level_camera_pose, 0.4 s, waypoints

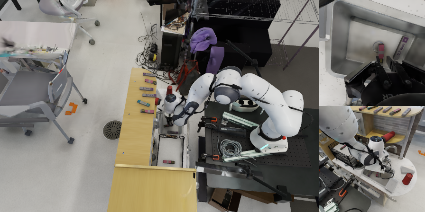R 70 1481 737, 1 100 -1, 20 -1 -98, 26. Camera 1469, 0 86 51, 100 0 0
R518870434501600499520499402026

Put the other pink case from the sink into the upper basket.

R517871435501600500519499402026
